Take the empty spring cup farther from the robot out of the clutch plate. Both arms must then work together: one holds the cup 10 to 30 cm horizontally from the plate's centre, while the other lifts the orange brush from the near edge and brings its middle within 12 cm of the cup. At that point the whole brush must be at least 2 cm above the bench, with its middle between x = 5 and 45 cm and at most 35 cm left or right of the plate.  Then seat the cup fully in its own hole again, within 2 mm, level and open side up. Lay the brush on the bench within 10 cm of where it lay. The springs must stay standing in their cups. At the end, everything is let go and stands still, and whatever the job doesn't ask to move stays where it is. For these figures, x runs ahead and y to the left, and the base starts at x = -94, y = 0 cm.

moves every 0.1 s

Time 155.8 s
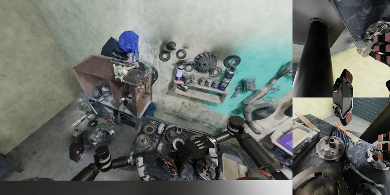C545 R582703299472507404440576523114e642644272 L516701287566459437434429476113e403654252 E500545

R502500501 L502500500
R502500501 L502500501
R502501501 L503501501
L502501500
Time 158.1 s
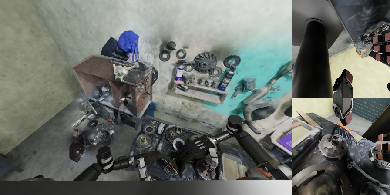C545 R584705300473508404440577523114e641643275 L518704287567459438433430474113e407653254 E500545

R500502500 L501502500
R500502501 L501502500
R500502501500500499500 L500502500
R500502500 L500502501
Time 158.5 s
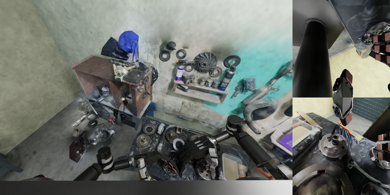C545 R584706300474508404441577523114e641643275 L518705287567459438433430474113e407653254 E500545

hold
R500501500 L500501500500500499500
R500502501 L500502500
R500502501500499500500 L500502500
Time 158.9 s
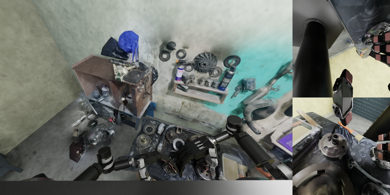C545 R584707300474508404441577523114e641643275 L518706287566458438432431474113e408652255 E500545

hold
hold
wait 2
R500502500 L500501501
R499503500 L500502501
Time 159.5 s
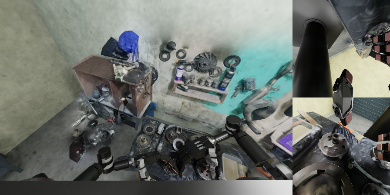C545 R584707300474508404441577522114e640642276 L518706287566458438432431474114e408652256 E500545

R499502500 L500502501
R500502501 L500502501
R500502501 L500502501
R500502500 L500502500
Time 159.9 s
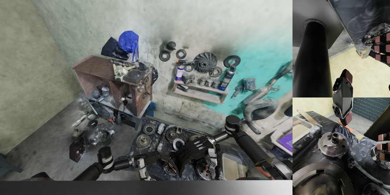C545 R584708301474508404441577522114e640642276 L518707288566458438432431474114e409652257 E500545

R500502500 L500502500
R500502500 L500502500
hold
hold
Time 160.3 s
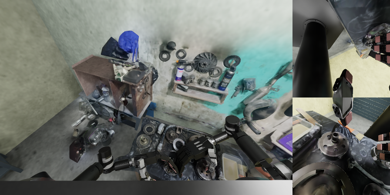C545 R584708301474508404441577522114e640642276 L518707288566458438432431474114e409652256 E500545

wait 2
R500497500 L498497499
R501494500 L496493497
R501495499 L493492496
R500496499 L492491497
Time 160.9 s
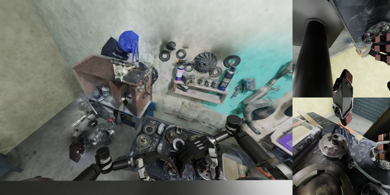C545 R584706300475508404441577522114e641643276 L516703287566458438432431474114e405654253 E500545

R500497499 L493492497
R499497499498501499500 L491494497
R498497498496503498500 L489495498
R497497498496503498500 L488496498
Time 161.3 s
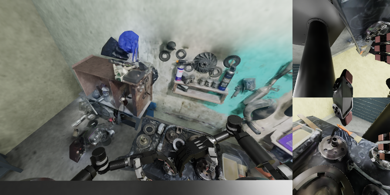C545 R583704300472505404443579521114e641643274 L512700286566458438432431474114e399655249 E500545

R497497498496502499500 L489496498
R498498499497502499500 L490496498
R498498499497502498500 L491497498
L494499499
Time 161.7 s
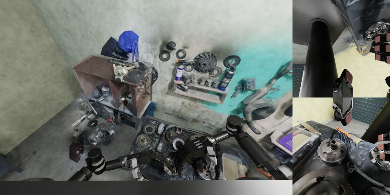C545 R582703299469501405445582518114e641643274 L508698285566458438432431474114e395656246 E500545

R498497499497503499500 L495500500
R496495498494504498500 L493500500
R496496498494503498500 L493500500
R496496499495503498500 L494500500
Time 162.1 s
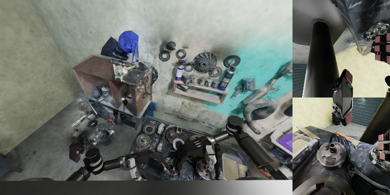C545 R581701298464494407448585514114e641643273 L505697285566458438432431474114e393656245 E500545

R498499499497502499500 L497500500
R498500499498502499500 L497501500
R497499498497502498500 L495500500
R498499498497502499500 L495500500
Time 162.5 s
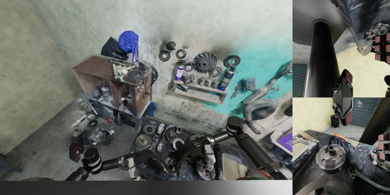C545 R579700298461490408451586512114e641644272 L504697285566458438432431474114e391657245 E500545

R498499499497502499500 L495501500
R498499499497502499500 L496500500
R498500498497502499500 L497500500
R499500498 L497501500
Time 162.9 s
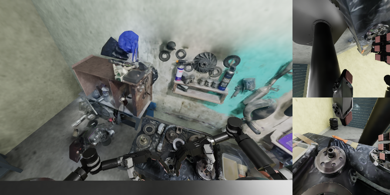C545 R579700297458487410452587509114e641644272 L502697286566458438432431474114e390657245 E500545

R499500499499501500500 L497501500
R499500500498501499500 L497500500
R499499500 L497500500
R498499499499501500500 L498501500
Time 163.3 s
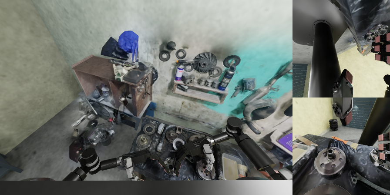C545 R578699297457486411453588508114e641644271 L501696286566458438432431474114e389657244 E500545

R499500499498501499500 L498501500
R499500499498501499500 L497500500
R498500500498501500500 L497500500
R499500499498501500500 L498501500
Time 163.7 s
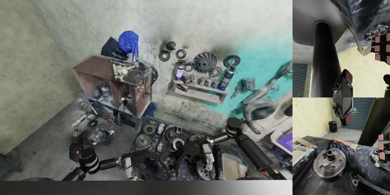C545 R577699296455483412454589506114e641645271 L500696286566458438432431474114e388657244 E500545

R499500499498501499500 L498501500
R499500500 L497501500
R499500500499501499500 L497501500
R499500499 L498500500
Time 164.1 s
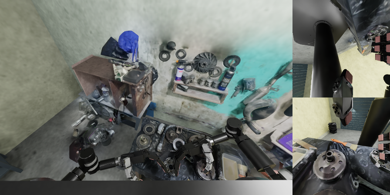C545 R577699296454482413455589505114e641645271 L499696286566458438432431474114e388657244 E500545

hold
hold
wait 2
R500503499499502500500
R500505498498503501500
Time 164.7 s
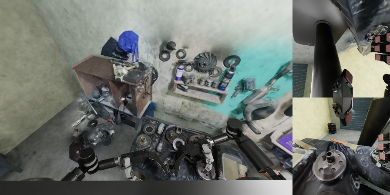C545 R577699296452481414455589505114e641645270 L499696286566458438432431474114e387657244 E500545

R500504498
R500503499
R500503499
R500502501
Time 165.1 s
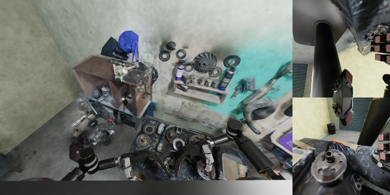C545 R577700296452480415455589504114e641645270 L499696286566458438432431474114e387657244 E500545

R501501503
R500501502
R500501502
R501501503
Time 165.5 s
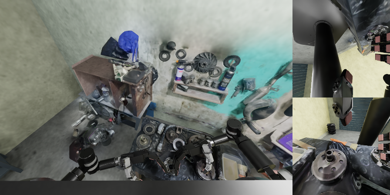C545 R577701297452479415455589504114e641645271 L499696286566458438432431474114e387657244 E500545

R500501503
R500501502
R501501502
R500500502
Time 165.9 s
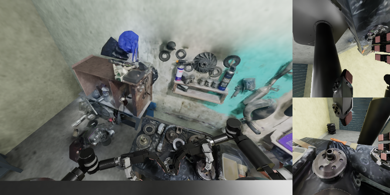C545 R577701298452479415455589504114e640644272 L499696286566458438432431474114e387657244 E500545

R500500502
R500501502
R500501502
R501501502
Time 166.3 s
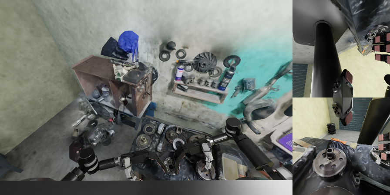C545 R578701298452480415455589504114e640644273 L499696286566458438432431474114e387657244 E500545

R501500503
R500500503
R500501502
R500500502
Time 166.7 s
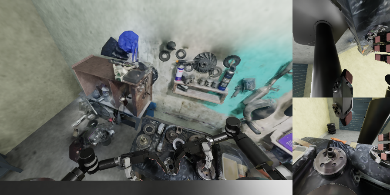C545 R578701299452480415455589504114e639644274 L499696286566458438432431474114e387657244 E500545

R500500502
hold
hold
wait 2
R499497499
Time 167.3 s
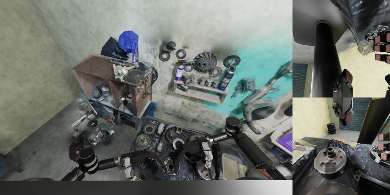C545 R578700300452480415455589504114e639644274 L499696286566458438432431474114e387657244 E500545

R499494498
R500491498
R500488500
R501489500
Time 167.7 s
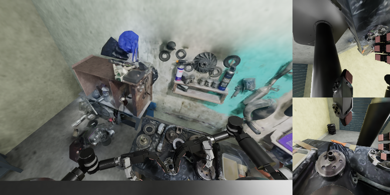C545 R577696299452480415455589504114e642644272 L499696286566458438432431474114e387657244 E500545

R505490501
R508490502
R509491502
R509491502
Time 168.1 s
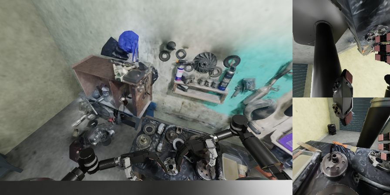C545 R581691300452480415455589504114e644643272 L499696286566458438432431474114e387657244 E500545

R508490502
R509490502
R506495501
R507497502
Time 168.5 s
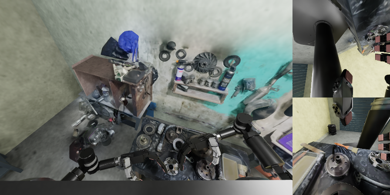C545 R584688300452480415455589504114e647642271 L499696286566458438432431474114e387657244 E500545

R511495502
R512494502
R512495503
R512495503
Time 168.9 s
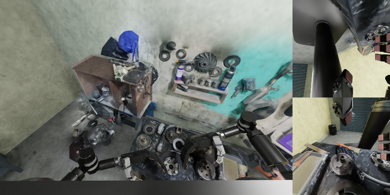C545 R589685301452480415455589504114e650640272 L499696286566458438432431474114e387657244 E500545

R511495502
R510496502
R509496502
R507497501
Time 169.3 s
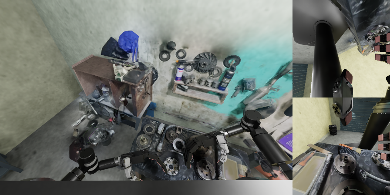C545 R593683302452480415455589504114e651639272 L499696286566458438432431474114e387657244 E500545

R507498501
R507498501
R507499501
R506499500
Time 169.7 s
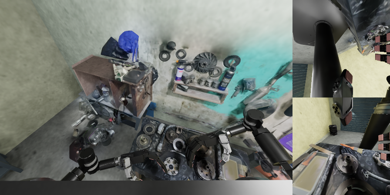C545 R596682302452480415455589504114e653638272 L499696286566458438432431474114e387657244 E500545

R505499500
R505500501
R505500501
R504499500
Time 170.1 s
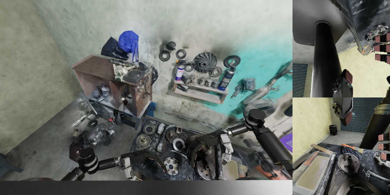C545 R598682302452480415455589504114e654638273 L499696286566458438432431474114e387657244 E500545

R503499500
R503500500
R503500500
R503500501
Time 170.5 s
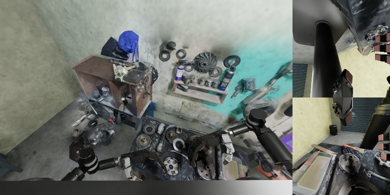C545 R600681302452480415455589504114e654637273 L499696286566458438432431474114e387657244 E500545

R503500501
R502500500
R502500500
R503500500
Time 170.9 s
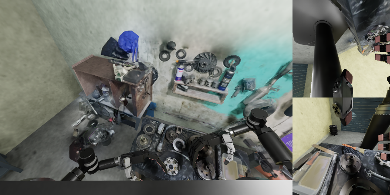C545 R601681302452480415455589504114e655637273 L499696286566458438432431474114e387657244 E500545

R502500500
R502500500
R503500501
R502500501
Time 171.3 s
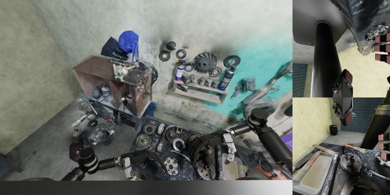C545 R602681303452480415455589504114e655637273 L499696286566458438432431474114e387657244 E500545

R502500500
R502500500
hold
hold
